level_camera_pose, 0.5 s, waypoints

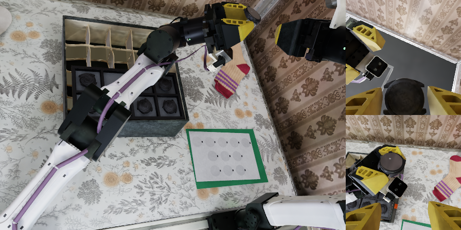R 354 287 382, -29 63 72, 93 3 35, 44. L 306 338 446, 74 -67 -6, 23 17 96, 40. Camera 723, 33 82 46, 93 -38 0
R589572346471563572593503535044 L576585362574433494523517596040

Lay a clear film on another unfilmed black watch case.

R610587335504571571600501493045 L573593386588465531510579560026
